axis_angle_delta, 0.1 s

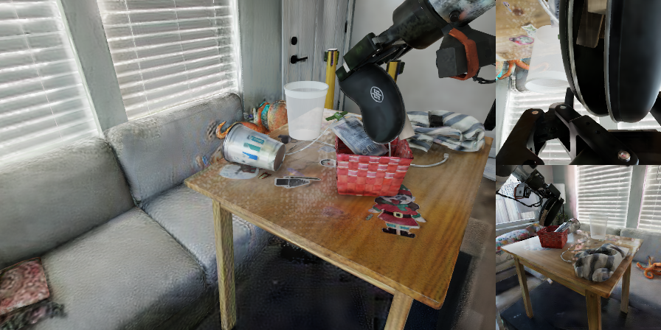R 467 107 215, 76 -3 -65, 4 100 1, 73. Camera 144 601 337, 71 -52 -48, -62 -79 -6

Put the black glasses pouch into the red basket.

position: 0.3 -0.1 1.3; rotation: -0.24 -0.88 -0.41 2.4; gripper: 3.3
